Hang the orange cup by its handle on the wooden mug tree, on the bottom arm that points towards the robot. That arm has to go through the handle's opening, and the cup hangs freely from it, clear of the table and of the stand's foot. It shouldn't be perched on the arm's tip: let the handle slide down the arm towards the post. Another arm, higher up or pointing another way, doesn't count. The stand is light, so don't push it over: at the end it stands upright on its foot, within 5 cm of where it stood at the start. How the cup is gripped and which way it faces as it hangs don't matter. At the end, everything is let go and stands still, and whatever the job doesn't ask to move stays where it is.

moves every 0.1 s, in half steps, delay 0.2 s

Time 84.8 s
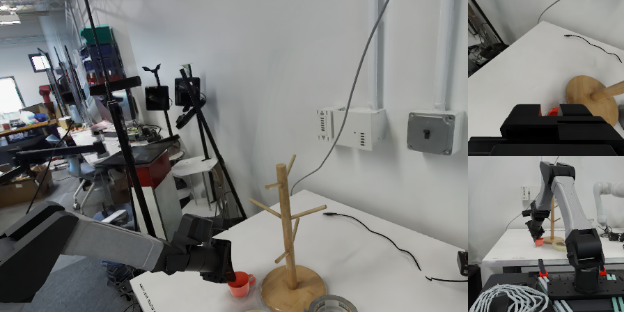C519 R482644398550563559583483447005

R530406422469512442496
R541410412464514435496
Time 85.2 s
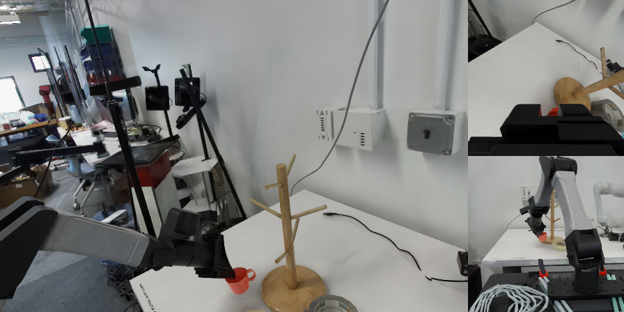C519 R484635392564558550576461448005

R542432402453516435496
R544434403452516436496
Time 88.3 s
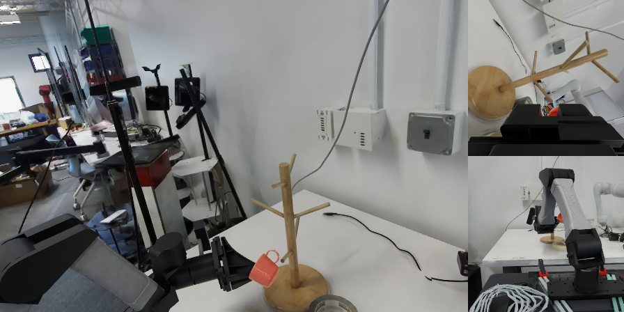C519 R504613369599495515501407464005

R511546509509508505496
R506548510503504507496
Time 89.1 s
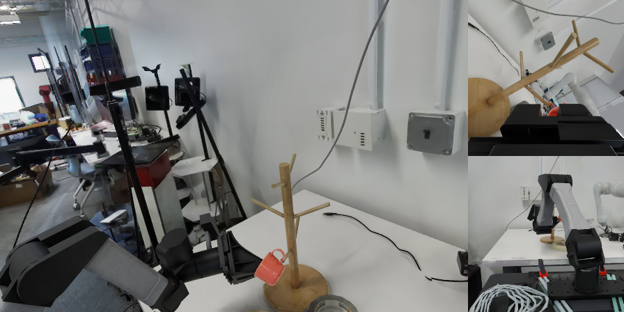C519 R507612369599489506493412452005

R500532500499500506496
R500520500
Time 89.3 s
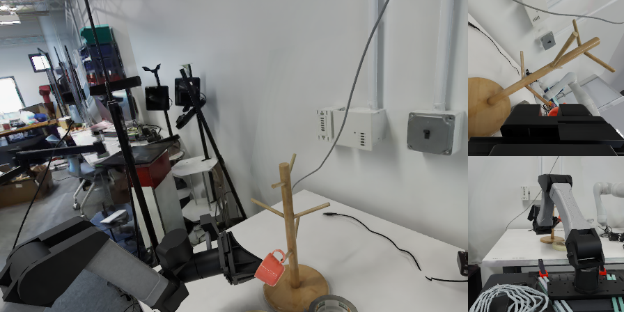C519 R507613369599490506494412452005

R500508500
hold
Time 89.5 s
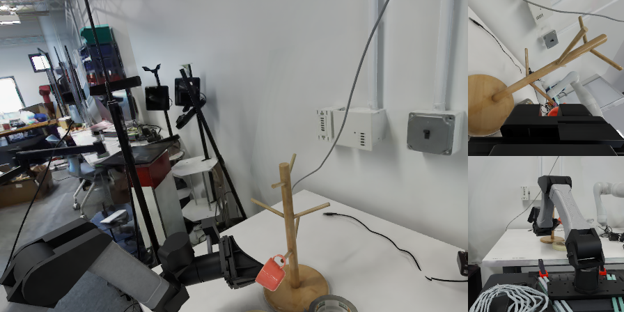C519 R507616369599492506496412453005

hold
R500504504
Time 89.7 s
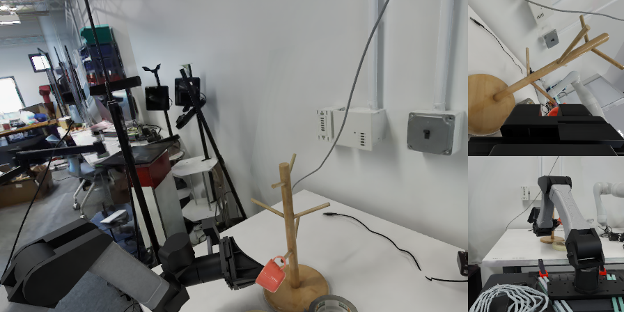C519 R507616369599492506496412453005

R502508508
R506512517
R506514525
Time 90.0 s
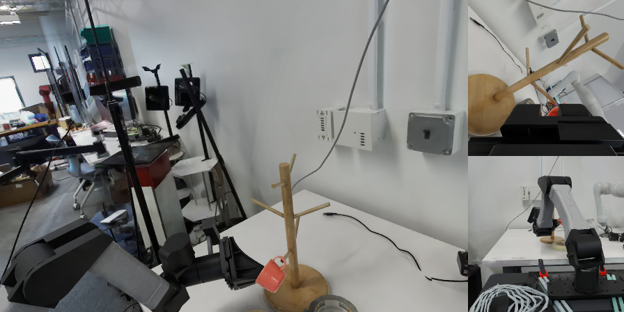C519 R507617369599492506496412453005

R506514529
R506512534
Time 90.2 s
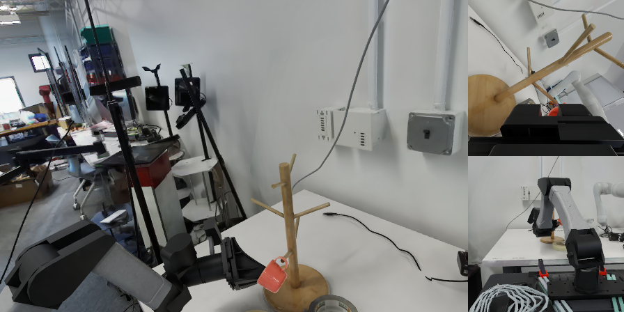C519 R508618370599492506496412453005

R506512536
R508512537
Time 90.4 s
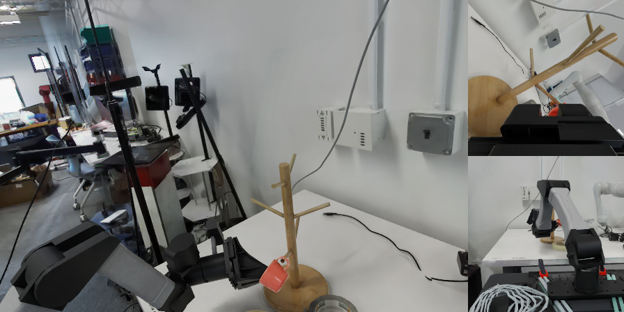C519 R509619372600492506496412453005

R510514538
R512516542
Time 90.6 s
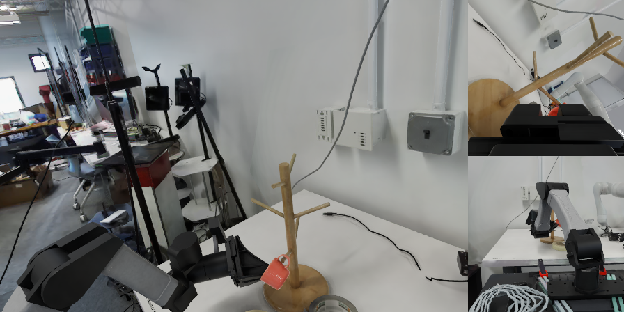C519 R510620375599492506496412452005

R509512536
R504508528
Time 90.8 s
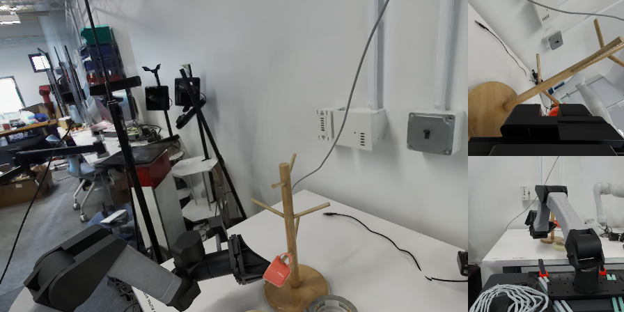C519 R511622378600492506496412452005

R500504516
R498500511
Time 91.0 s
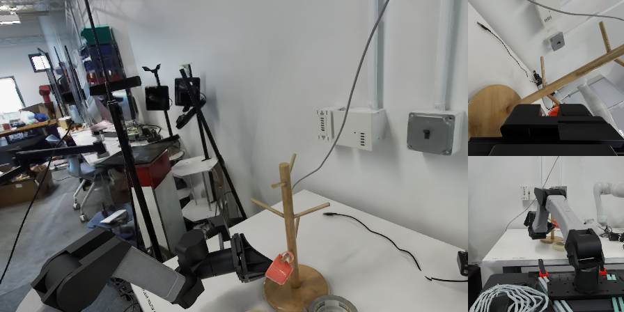C519 R512623381600492506496412452005

R496500507
R496500507
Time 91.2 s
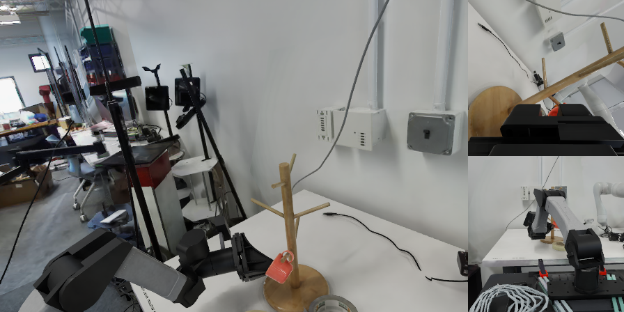C519 R513623382599492506496412452005

R496502507
R496502507
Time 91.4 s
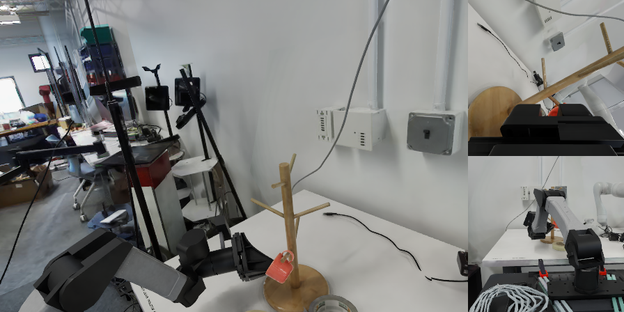C519 R513623382599492506496412452005

R497500505
R498500503
hold
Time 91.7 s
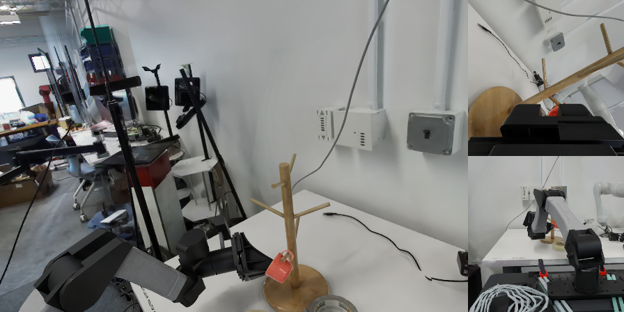C519 R512623382599492506496412452005

hold
hold
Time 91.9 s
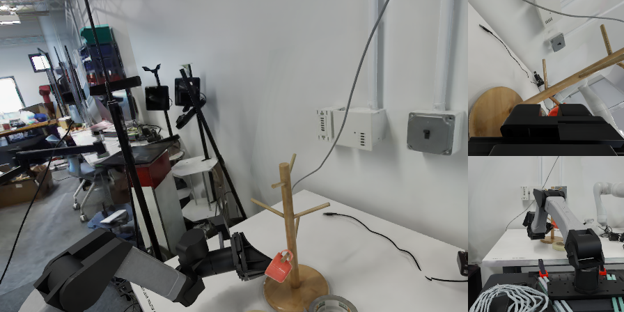C519 R512623382599492506496412452005

R500500500498500499526
R500500500498500499526
R500500500498500499522
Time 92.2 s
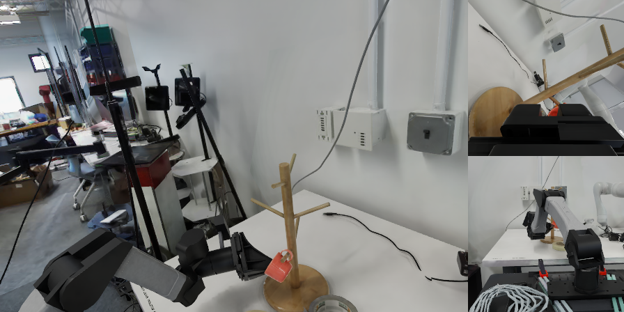C519 R512623382599492506496412452007

hold
hold
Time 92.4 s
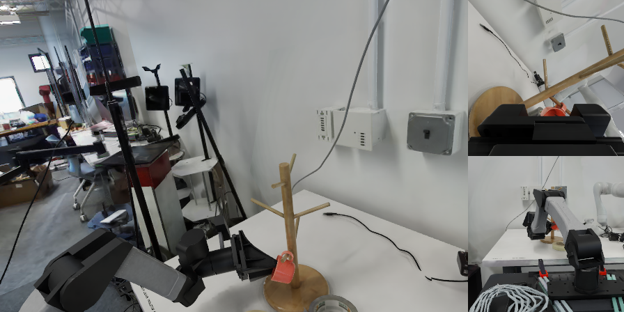C519 R512623382599492506496412453031

hold
hold
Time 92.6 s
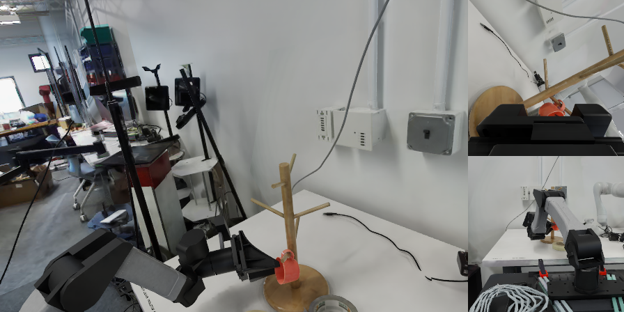C519 R512624382599492506496412454031

hold
R486494503
R470492508
R426488503
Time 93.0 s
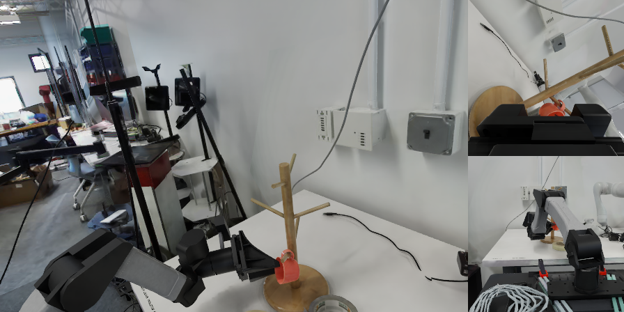C519 R512623382599492506496412453031

R388486492
R389480483
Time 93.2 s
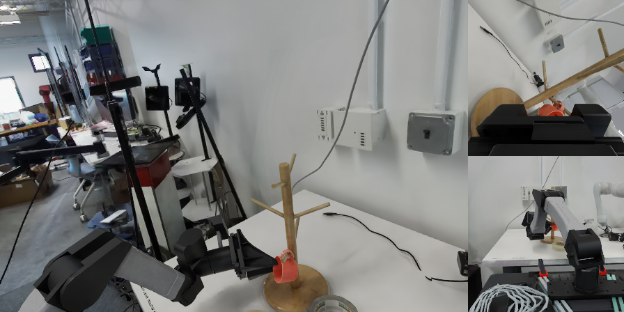C519 R510623384599490507495412452031

R412458480
R455448478505506499500
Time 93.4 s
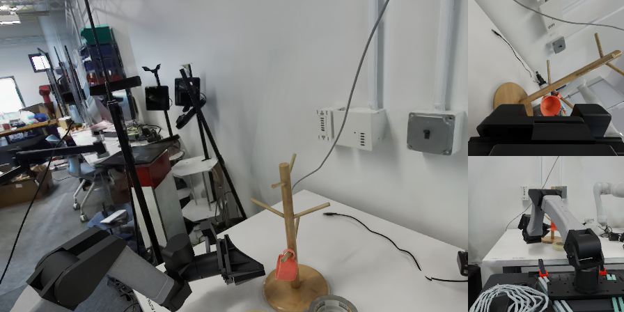C519 R500626384599492508497411454031

R483454478505506499500
R497464477503506499500
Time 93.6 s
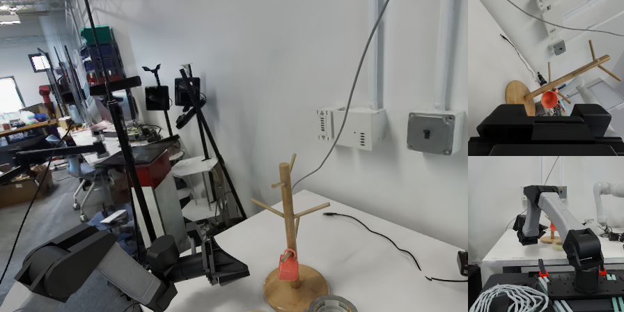C519 R493625385599492510498411455031

R499472478
R498472480
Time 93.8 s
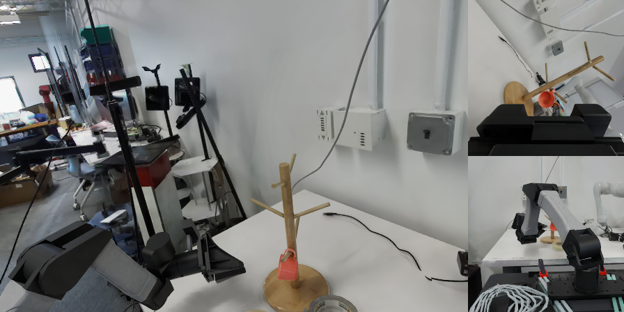C519 R491623385599492509497411454031

R500472481
R502472485
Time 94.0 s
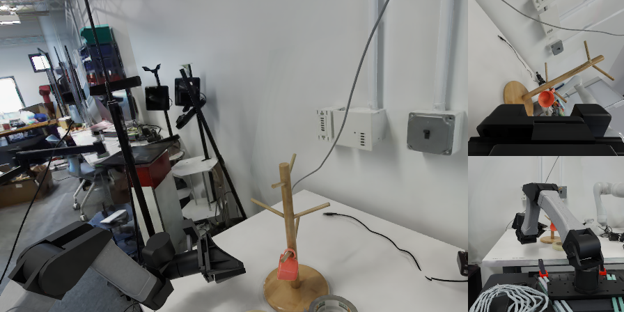C519 R491623384599492508497411454031

R503480490
R504494493
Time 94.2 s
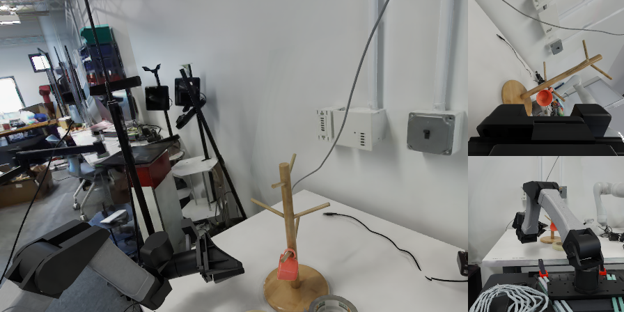C519 R491622384599492508496411454031

R503504495
R502508497
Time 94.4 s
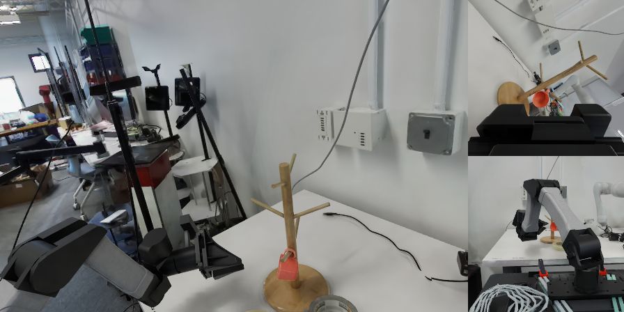C519 R491619383599491507495412452031

R501506498
R500504500
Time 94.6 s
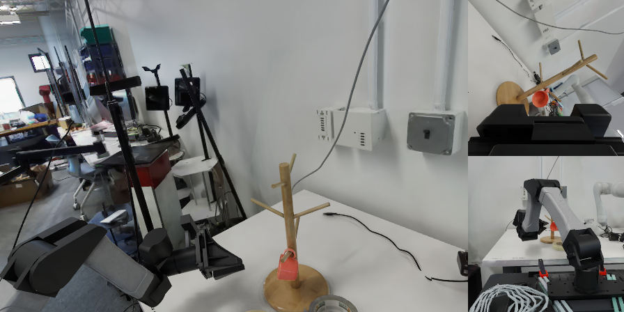C519 R491619383599491507496412453031

hold
hold
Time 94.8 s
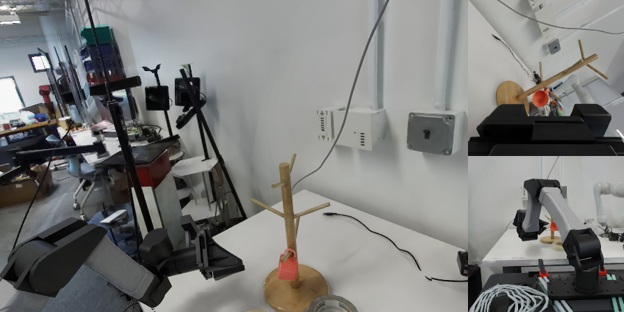C519 R491619382599491507496412453031

hold
hold
